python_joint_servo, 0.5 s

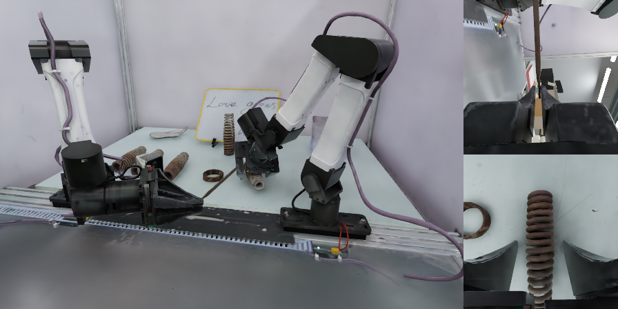R joints 54 76 17 16 29 23, 220 -118 27, 77 24 -59, 31 -95 1, 74. L joints -139 106 35 63 -73 -92, -194 -61 154, 40 -92 -3, -6 -7 100, 4. Camera -598 -197 403, 92 17 -36, 18 -98 0
right.servo_j([0.950, 1.318, 0.301, 0.271, 0.508, 0.410])
right.gripper.move(0.074)
left.servo_j([-2.434, 1.849, 0.612, 1.105, -1.267, -1.608])
left.gripper.move(0.004)

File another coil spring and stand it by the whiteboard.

right.servo_j([0.951, 1.320, 0.301, 0.281, 0.510, 0.411])
right.gripper.move(0.070)
left.gripper.move(0.000)
